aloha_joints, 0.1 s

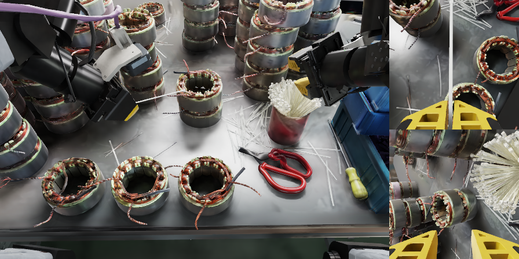R joints -4 63 54 -32 -21 61, 329 -195 230, 74 30 -60, -46 -43 -78, 26. L joints -8 71 67 -61 27 41, 264 118 211, 32 -51 -80, -83 -56 3, 1. Camera -93 -2 539, 67 1 -74, -1 -100 -2
[-0.133, 1.239, 1.167, -1.057, 0.473, 0.724, 0.02, -0.072, 1.099, 0.951, -0.552, -0.361, 1.056, 0.27]

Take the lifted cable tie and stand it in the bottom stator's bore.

[0.064, 1.179, 1.220, -1.394, 0.339, 0.898, 0.00, -0.077, 0.980, 0.805, -0.501, -0.079, 0.919, 0.28]
